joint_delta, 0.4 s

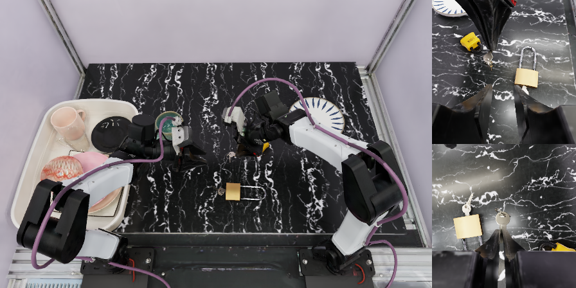R joints 30 99 69 -29 -36 -35, 301 -37 117, 8 72 -69, 97 -21 -10, 4. L joints -20 79 36 16 60 25, 262 67 158, 13 -96 -24, -99 -13 -2, 30. Camera -176 11 962, 51 2 -86, 1 -100 -2

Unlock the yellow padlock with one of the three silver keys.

R496452482503351369496 L500500500500500500499
